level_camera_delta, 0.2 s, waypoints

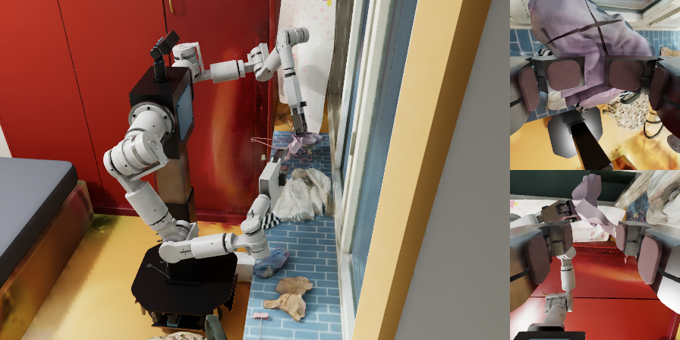R 121 997 1539, 31 3 95, 2 100 -4, 73. L 211 999 1685, 21 88 -43, -26 -38 -89, 4. Camera 1276, 0 56 83, 100 0 0

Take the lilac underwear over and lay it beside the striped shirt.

R504500504496499487499 L500500500500500500499
